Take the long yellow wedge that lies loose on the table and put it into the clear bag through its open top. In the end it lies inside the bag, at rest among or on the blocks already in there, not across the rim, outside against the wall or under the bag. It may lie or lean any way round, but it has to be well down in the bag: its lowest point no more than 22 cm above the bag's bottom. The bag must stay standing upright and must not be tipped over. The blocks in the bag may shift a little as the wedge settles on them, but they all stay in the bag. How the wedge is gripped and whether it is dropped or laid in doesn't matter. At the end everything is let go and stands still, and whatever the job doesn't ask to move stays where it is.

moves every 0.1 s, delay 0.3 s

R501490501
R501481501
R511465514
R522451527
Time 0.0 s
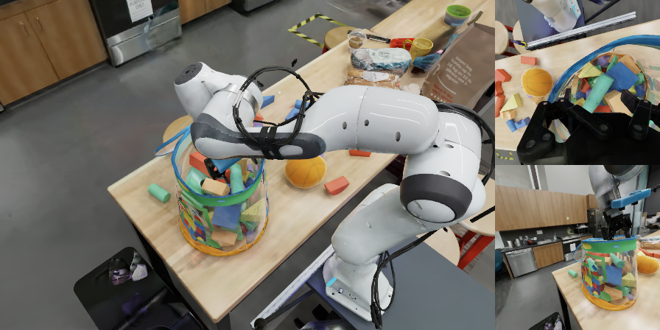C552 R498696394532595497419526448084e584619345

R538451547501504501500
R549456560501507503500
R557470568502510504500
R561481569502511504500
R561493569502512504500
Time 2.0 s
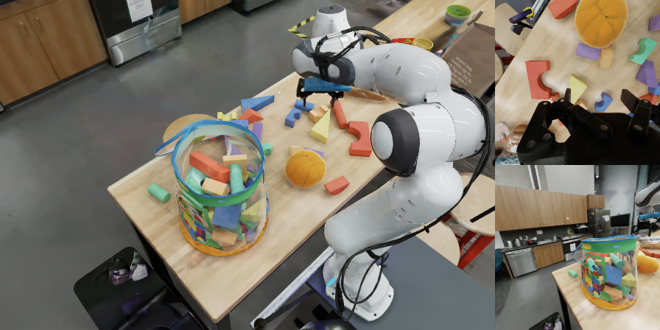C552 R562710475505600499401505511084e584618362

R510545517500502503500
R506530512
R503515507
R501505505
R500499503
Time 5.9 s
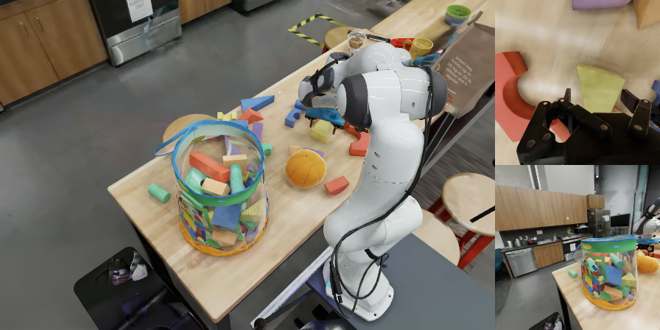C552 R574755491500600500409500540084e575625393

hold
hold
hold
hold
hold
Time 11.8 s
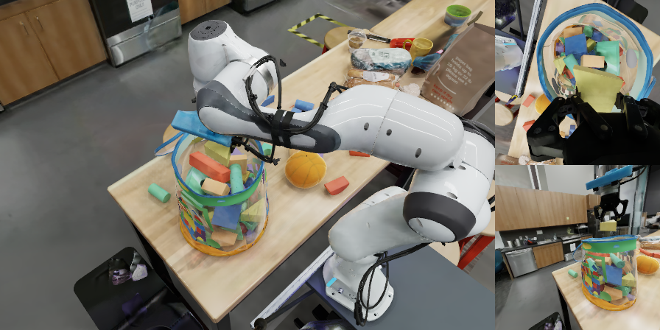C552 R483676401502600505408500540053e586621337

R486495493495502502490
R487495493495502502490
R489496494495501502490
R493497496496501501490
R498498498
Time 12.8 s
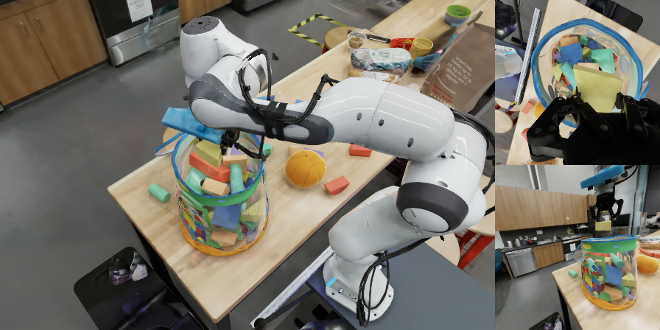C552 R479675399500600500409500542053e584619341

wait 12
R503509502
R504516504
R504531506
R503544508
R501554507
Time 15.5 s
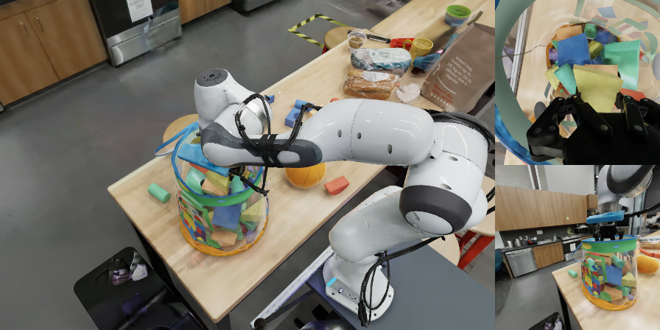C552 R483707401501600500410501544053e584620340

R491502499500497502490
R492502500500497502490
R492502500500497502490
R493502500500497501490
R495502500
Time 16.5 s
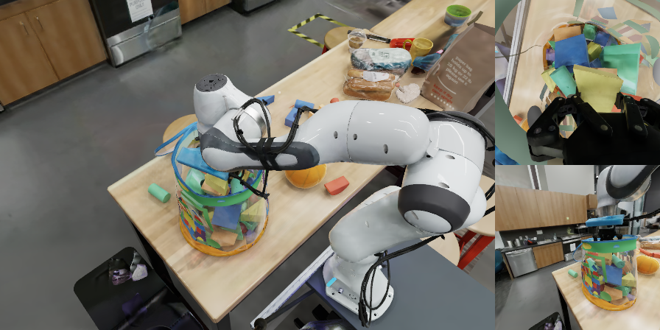C552 R481709401500600500409500542053e583619341

hold
hold
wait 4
R501499500500500500531
R501499500500500500531
R501499499500500500531
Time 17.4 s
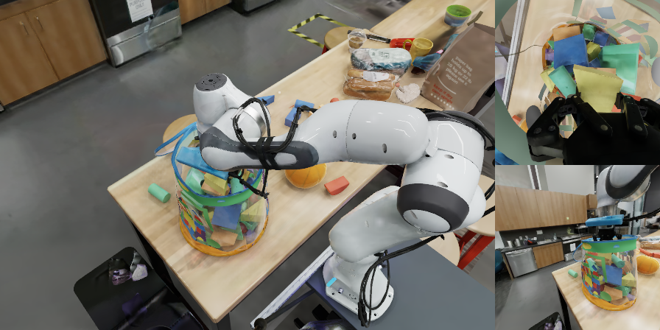C552 R481709401500600500409500542053e583619341

R501499499500500500524
R501500499500500500515
R501500499500500500506
hold
hold
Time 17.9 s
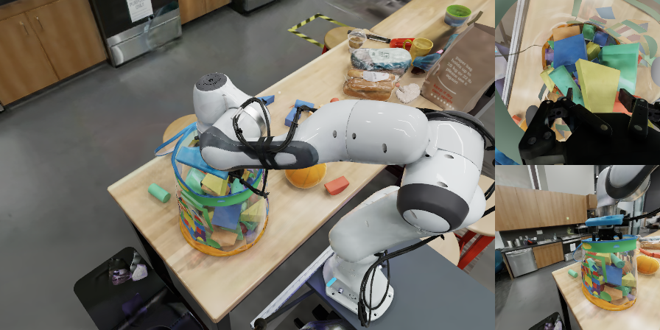C552 R481708401500600500409500542082e583619341

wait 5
R501493500
R501486500
R501469500
R502454500
R502440501
R502433503
R502430504
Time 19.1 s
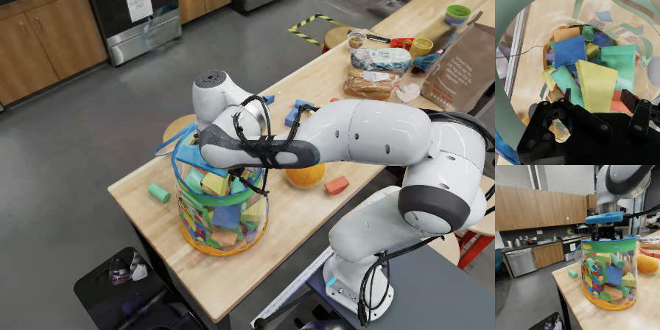C552 R481703400499600500409500542084e584620340

R502430505
R502445506
R502459508
R502478509
R502490509501501497500
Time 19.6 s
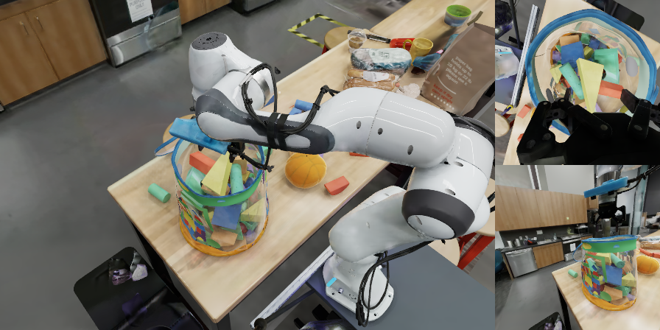C552 R481678399498600500409498541084e585620338

R501497510501501497500
R501499510501501497500
R502500510501501497500
R502500510501501497500
R501499509
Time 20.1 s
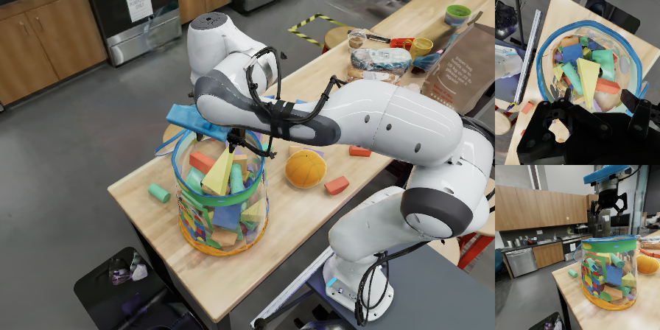C552 R481673398497600499409498541084e585620339

R501499506
R500499503
hold
hold
hold
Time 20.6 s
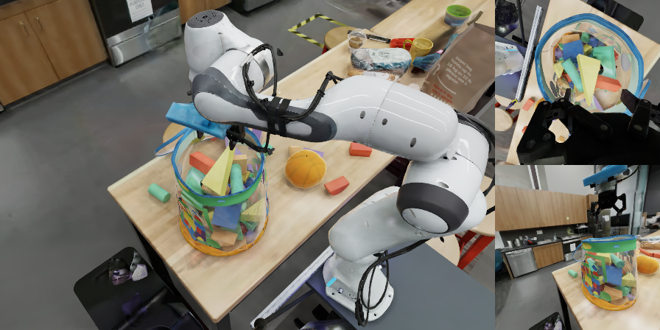C552 R481673401500600500409500541084e584620340

hold
hold
hold
hold
hold
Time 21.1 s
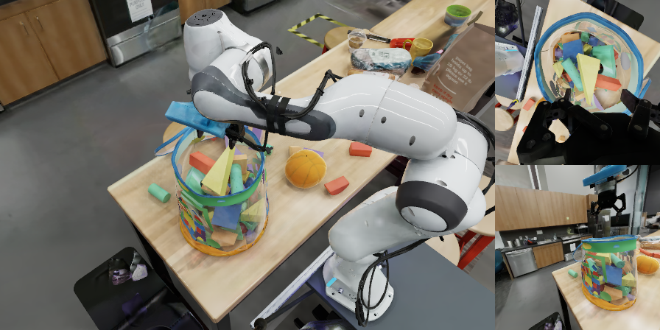C552 R481673401500600500409500542084e584619341

hold
hold
hold
hold
hold
hold
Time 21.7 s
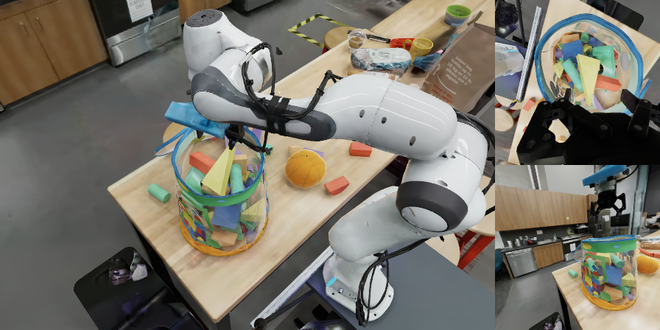C552 R481672401500600500409500542084e584619341

hold
hold
hold
hold
hold
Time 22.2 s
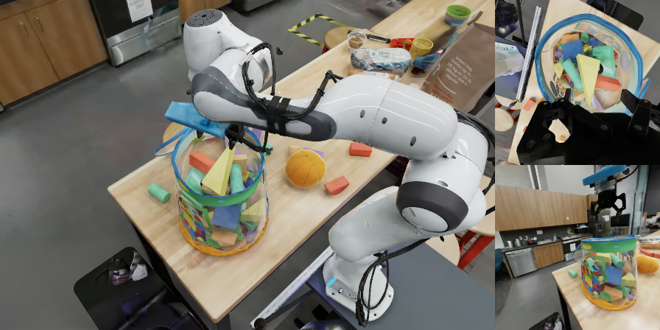C552 R481672401500600500409500542084e584620341

done
